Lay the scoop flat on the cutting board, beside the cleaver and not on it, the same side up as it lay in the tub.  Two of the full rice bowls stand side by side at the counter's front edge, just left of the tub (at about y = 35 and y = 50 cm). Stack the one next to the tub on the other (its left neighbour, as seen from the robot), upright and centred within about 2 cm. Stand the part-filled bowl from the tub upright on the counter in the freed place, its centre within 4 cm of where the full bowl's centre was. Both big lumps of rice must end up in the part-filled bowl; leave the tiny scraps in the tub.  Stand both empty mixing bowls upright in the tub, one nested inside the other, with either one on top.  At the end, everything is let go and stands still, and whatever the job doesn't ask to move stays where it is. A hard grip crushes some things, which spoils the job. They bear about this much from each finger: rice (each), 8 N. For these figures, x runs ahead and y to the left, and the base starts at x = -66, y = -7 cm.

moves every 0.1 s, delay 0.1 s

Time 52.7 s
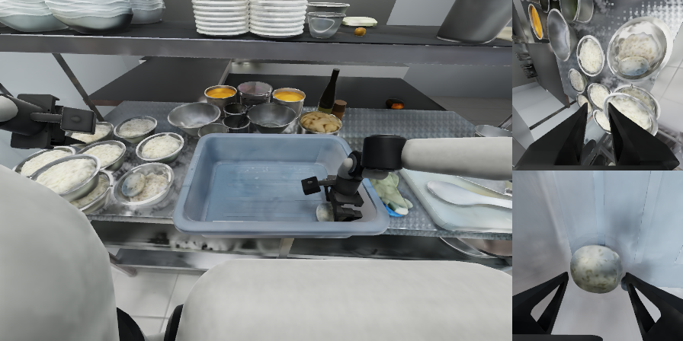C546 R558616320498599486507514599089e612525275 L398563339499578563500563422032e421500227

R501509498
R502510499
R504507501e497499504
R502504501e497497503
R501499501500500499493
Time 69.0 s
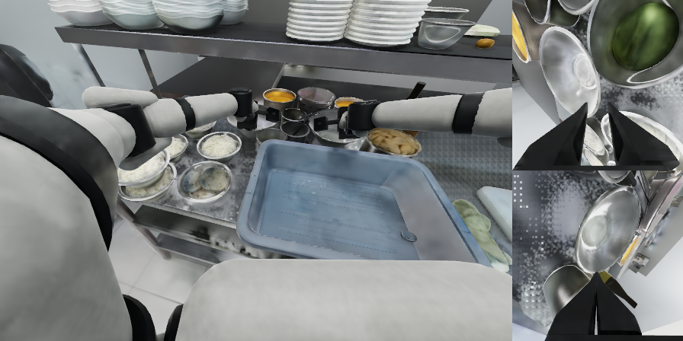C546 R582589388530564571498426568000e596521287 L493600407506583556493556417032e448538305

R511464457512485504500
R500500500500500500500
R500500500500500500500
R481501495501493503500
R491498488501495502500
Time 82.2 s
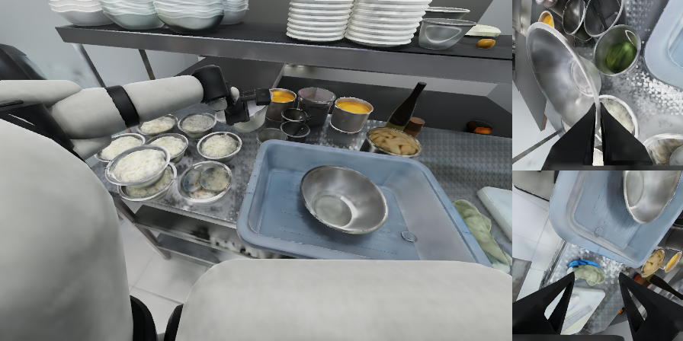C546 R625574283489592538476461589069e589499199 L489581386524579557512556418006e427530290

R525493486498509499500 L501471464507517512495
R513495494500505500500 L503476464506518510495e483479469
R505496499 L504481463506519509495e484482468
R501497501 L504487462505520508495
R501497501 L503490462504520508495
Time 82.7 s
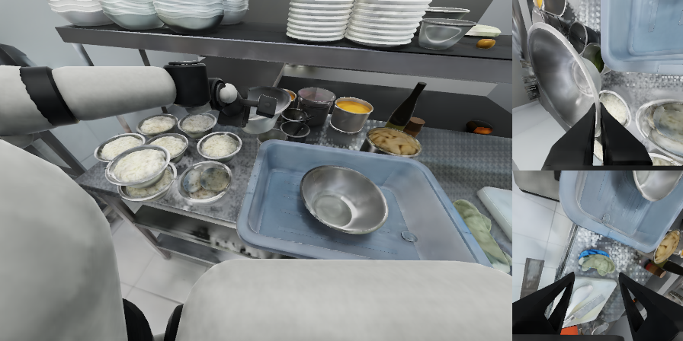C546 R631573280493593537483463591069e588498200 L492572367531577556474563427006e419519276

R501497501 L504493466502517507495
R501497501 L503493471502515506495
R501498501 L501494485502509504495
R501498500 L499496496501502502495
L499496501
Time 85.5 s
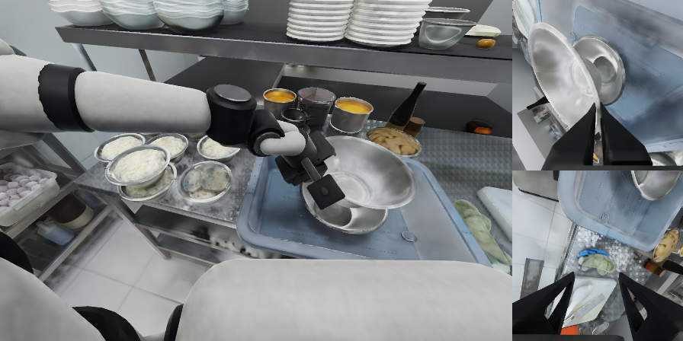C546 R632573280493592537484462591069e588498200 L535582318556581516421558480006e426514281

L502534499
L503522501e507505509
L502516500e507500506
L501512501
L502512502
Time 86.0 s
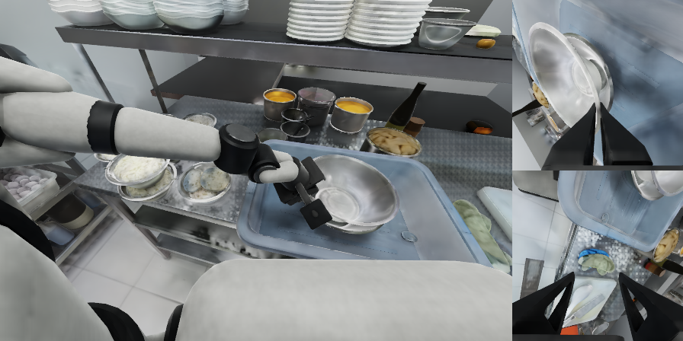C546 R632573280493592537484462591069e588498200 L535594317556582515421558479006e429519285

L501513502
L501514500
L501509499
L501503500
L501500501500499499514
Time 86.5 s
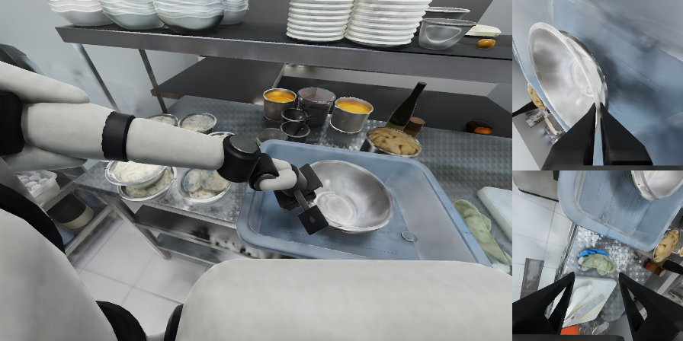C546 R632573280493592537484462591069e588498200 L535599317556582514421558479006e429522287

L501500501500499499512
L501500500500500499510
hold
hold
hold
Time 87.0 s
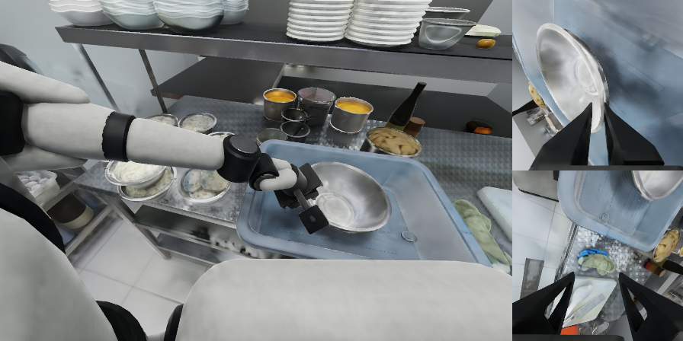C546 R632573280493592537484462591069e588498200 L535599318556581516422558479017e429521286

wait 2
L494492499
L489484497
L484479496
L485478496
L482479494e493475475
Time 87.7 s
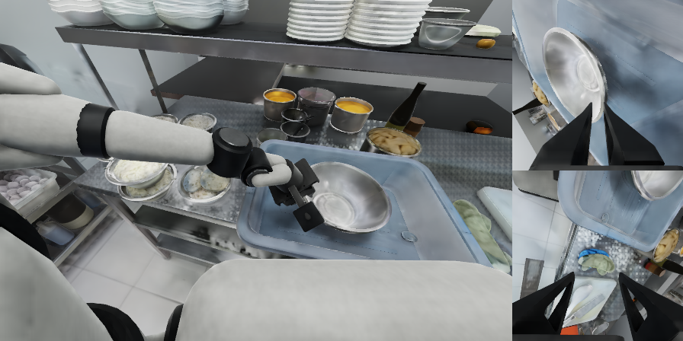C546 R632573280493592537484462591069e588498200 L530592317557581516422559480017e426516280

L480480491e494474471
L473477483499499500540
L468475477499499500540
L463474474500498500539
L462474475500498500520
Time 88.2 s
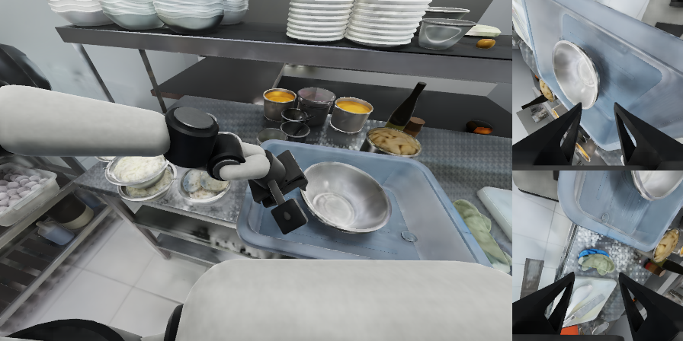C546 R632573280493592537484462591069e588498200 L517581308557581516422559480062e421506259

L461474475500498501508e498487426
L462475477e503494427
L470478483
L476483490
L488493492
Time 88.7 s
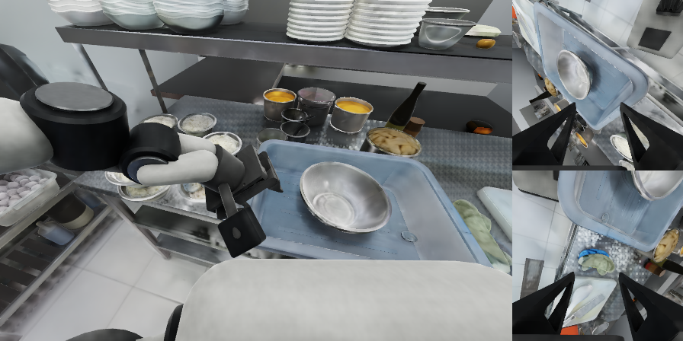C546 R632573280493592537484462591069e588498200 L501570298557581517422559480069e419503230

L495498496
L499501497
L499500498
L499500498
L500500498
hold
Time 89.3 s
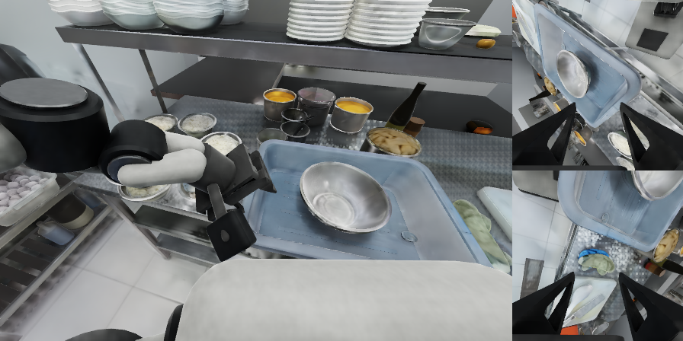C546 R632573280493592537484462591069e588498200 L500569297556581517422559479069e420504226

hold
hold
hold
hold
hold
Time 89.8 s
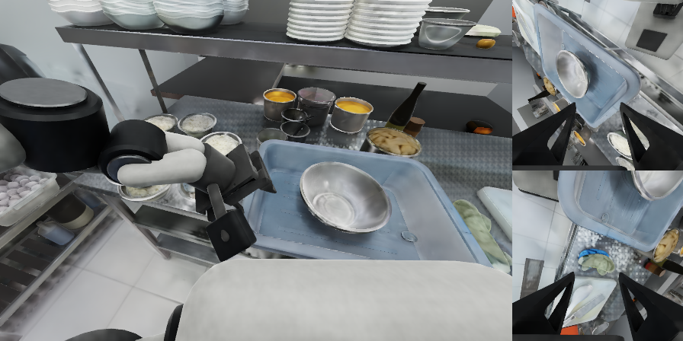C546 R632573280493592537484462591069e588498200 L500569297556581517422559479069e420504226

hold
hold
hold
hold
hold
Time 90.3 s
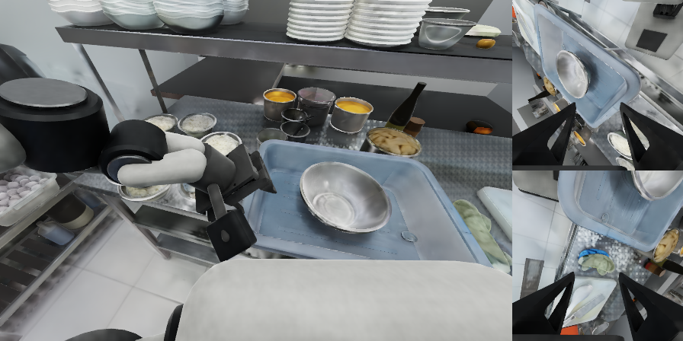C546 R632573280493592537484462591069e588498200 L500569297556581517422559479069e420504226

hold
hold
hold
hold
hold
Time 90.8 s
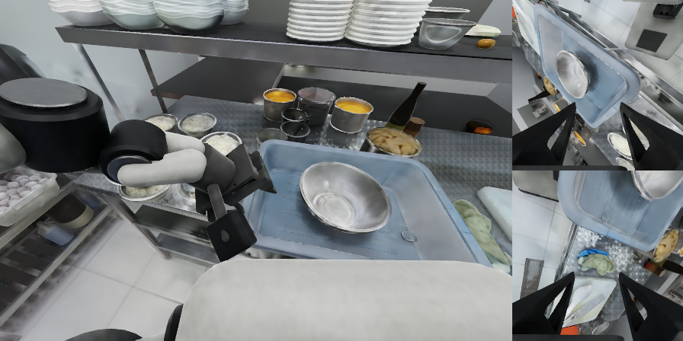C546 R632573280493592537484462591069e588498200 L500569297556581517422559479069e420504226

done
